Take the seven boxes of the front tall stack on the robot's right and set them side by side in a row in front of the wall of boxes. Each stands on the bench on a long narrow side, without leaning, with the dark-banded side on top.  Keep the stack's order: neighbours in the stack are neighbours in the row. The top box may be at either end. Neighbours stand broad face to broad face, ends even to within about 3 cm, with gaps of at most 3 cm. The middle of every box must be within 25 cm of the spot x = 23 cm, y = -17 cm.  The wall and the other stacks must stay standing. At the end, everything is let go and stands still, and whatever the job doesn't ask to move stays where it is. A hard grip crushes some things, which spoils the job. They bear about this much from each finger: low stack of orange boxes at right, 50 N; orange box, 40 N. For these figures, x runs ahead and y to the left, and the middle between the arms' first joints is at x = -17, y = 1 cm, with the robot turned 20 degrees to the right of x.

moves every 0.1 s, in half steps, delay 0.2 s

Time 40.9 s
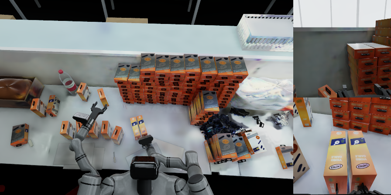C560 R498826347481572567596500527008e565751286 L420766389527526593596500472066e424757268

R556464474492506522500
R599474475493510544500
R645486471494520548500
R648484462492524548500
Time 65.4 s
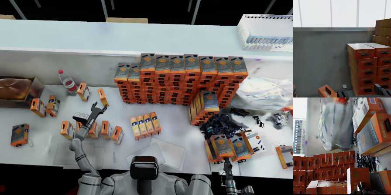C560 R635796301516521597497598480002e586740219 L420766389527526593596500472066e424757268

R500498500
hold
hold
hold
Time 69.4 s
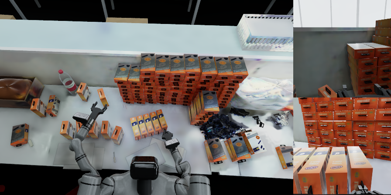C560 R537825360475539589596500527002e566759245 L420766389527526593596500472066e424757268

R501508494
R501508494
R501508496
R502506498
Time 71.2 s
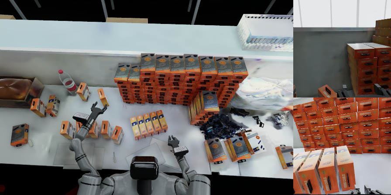C560 R550821344478538590597517517015e574753231 L420766389527526593596500472066e424757268

R593500407502530544500
R595498406502530544500e502486475
R595496404499532543500e497486474
R591494405497532543500
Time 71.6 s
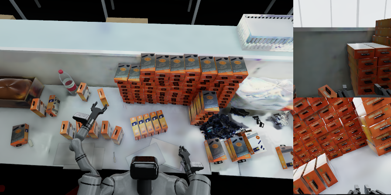C560 R570823324486531594588547497015e577749224 L420766389527526593596500472066e424757268

R594490409496534545500
R598488408496534545500
R600484411496536545500
R605482415496536545500
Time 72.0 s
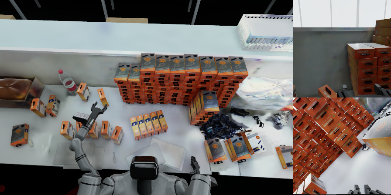C560 R589822305499531595564573477015e578745219 L420766389527526593596500472066e424757268

R609478428496536547500
R615476437496536547500e521470482
R612476468497532543500e529470489
R606482492495528539500
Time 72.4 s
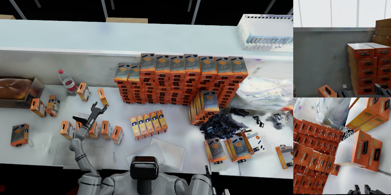C560 R610819289512536593525589462015e583740216 L420766389527526593596500472066e424757268

R578484517497518529500
R555488523499510516500
R521496517499504508500
R505496507
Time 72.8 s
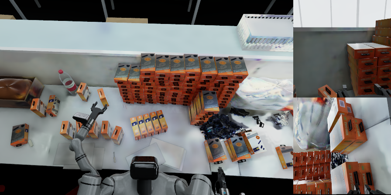C560 R629816287518542589494591458015e589734215 L420766389527526593596500472066e424757268

hold
hold
hold
hold
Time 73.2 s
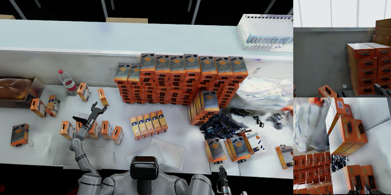C560 R630815289518543588492590458015e591734216 L420766389527526593596500472066e424757268

R502508514500498500500
R503518528498496500500
R502522544
R502524546
R503518538
R501512528
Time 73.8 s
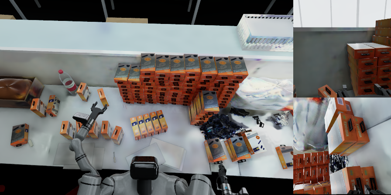C560 R632819294516544588493590457015e592736220 L420766389527526593596500472066e424757268

R501506518500500500494
R500502514500500500494
R498498513502500500491
R500498510502500500493
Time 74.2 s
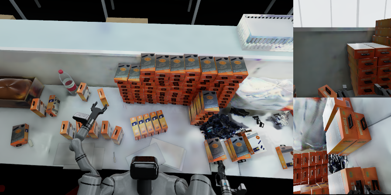C560 R632821299516545588492590456012e593738223 L420766389527526593596500472066e424757268

R499480508506500499495
R499460504512500498495
R500434500520500497495
R502422498524500496500
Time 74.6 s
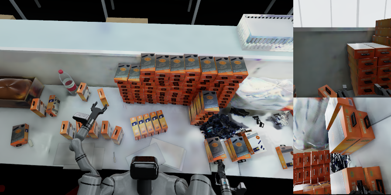C560 R631818301516542590493591459006e593738223 L420766389527526593596500472066e424757268

R504434497520500497500
R504450499516502497500
R502470502510502498500e488504492
R500486502
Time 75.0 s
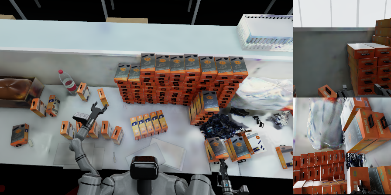C560 R631806300516529594495596471002e592736220 L420766389527526593596500472066e424757268

R496498501
hold
R500496502
R500496502
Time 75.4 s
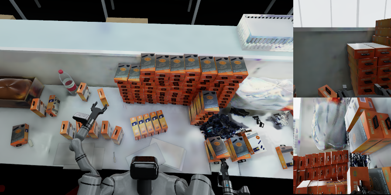C560 R632804300517526595496596474001e590737219 L420766389527526593596500472066e424757268

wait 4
R477500506501492492499
R455500510503486483499
R418502518508478474499
R395504526508474466500
R377506542511472459500
R377506550514472455500
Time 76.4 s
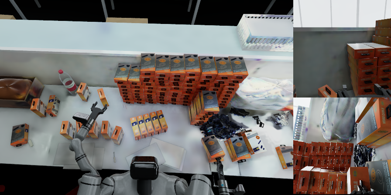C560 R621803303510521597514596477001e588740220 L420766389527526593596500472066e424757268

R379508564516476453500
R383506575518478450500
R389506584515482449500
R396504591515484447500e453540543
